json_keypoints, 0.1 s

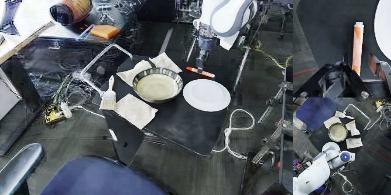R 523 -136 31, -3 1 -100, 7 100 1, 41. Camera 411 601 553, 34 -62 -71, -89 -46 -2
{"arm": {"points": [525.9, -137.2, 151.2, 520.8, -166.1, 30.9, 524.8, -105.4, 31.5]}}

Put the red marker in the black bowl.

{"arm": {"points": [527.8, -136.5, 141.7, 525.5, -166.4, 21.6, 529.5, -106.4, 21.7]}}
